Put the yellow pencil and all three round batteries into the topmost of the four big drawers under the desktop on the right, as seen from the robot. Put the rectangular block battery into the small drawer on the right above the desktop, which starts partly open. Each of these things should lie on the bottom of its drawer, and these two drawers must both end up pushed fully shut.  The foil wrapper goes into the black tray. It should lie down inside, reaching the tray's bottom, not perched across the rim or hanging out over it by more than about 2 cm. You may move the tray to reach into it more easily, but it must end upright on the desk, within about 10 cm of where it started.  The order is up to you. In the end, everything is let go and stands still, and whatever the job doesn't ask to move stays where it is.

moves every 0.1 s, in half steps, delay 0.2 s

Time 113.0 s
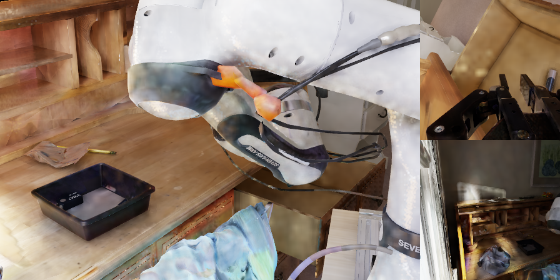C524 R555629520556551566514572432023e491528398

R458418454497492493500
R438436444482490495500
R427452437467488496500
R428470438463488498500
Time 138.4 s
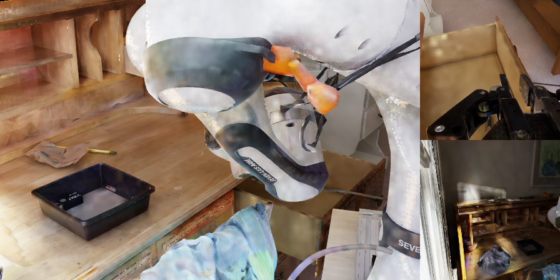C524 R554621497564549559562514423021e498515377

R398470478513532539500e552402512
R401472484511530538500
R388472486509530541500
R382472484508530543500
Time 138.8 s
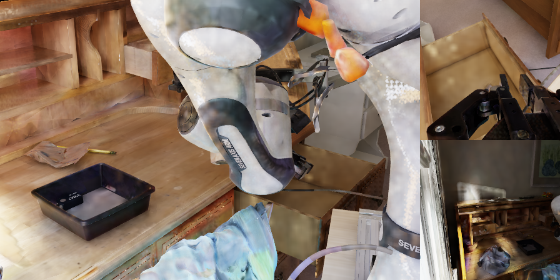C524 R545618492566554552548523415021e505503374

R384474488508528540500
R379474489506528542500
R373474490506528542500
R378472494506526539500
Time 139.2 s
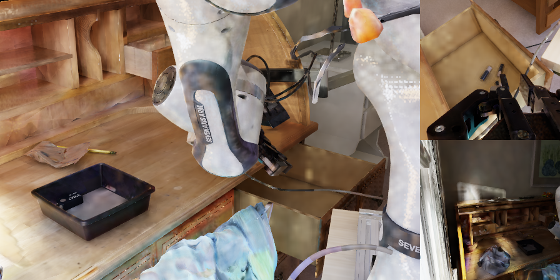C524 R532616487563565542530529409021e511493378

R376472494505528541500
R372470492505528541500
R377470495506528539500
R373470495504530538500
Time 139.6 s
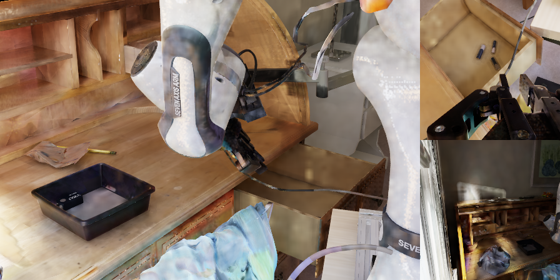C524 R521616484558574534517531406021e515487381

R372470497504530538500
R375470499504530538500
R374472500504532538505
R371474501502532537505
